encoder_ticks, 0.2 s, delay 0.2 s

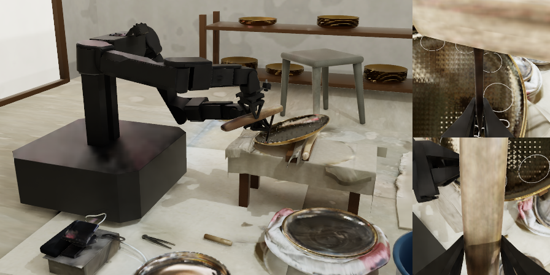R joints -85 10 92 -62 -86 3 72, 567 25 426, 13 19 -97, 82 -57 0, 43. L joints 26 -11 -14 76 17 -14 -23, 610 125 342, 88 -41 -24, -42 -91 -1, 9. Camera 985 -1669 963, -32 88 -34, 94 34 0
1085,2157,3090,1344,1066,2081,2869,43,2346,1927,1889,2908,2247,1886,1788,9

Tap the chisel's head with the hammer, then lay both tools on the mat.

1066,2315,3095,1106,1043,1886,2863,0,2346,1927,1889,2910,2247,1884,1789,0
